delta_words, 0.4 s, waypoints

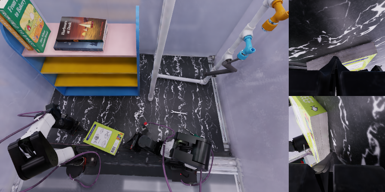R -91 891 116, -79 52 32, 48 86 -20, 0. L -332 877 194, 37 93 7, 48 -25 84, 0. Camera 903, 2 90 44, 100 -2 0

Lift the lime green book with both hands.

R left 3 up 4 tipaway 1 tipleft 1 L left 1 down 2 away 5 tipaway 1 cw 1 tipleft 1
